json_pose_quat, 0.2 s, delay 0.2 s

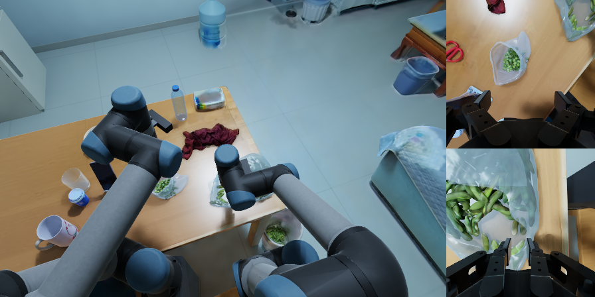R 281 -44 99, 1 -8 -100, -98 -18 1, 22. L 328 226 299, -2 2 -100, -68 -73 0, 85. Camera -116 11 1027, 55 -3 -84, -6 -100 0
{"right": {"position": [0.281, -0.044, 0.099], "rotation": [0.028, 0.768, -0.640, 0.029], "gripper": 0.022}, "left": {"position": [0.328, 0.226, 0.299], "rotation": [0.006, -0.930, 0.367, 0.013], "gripper": 0.085}}

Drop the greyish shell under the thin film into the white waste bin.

{"right": {"position": [0.275, 0.056, 0.053], "rotation": [0.035, 0.744, -0.666, 0.038]}}
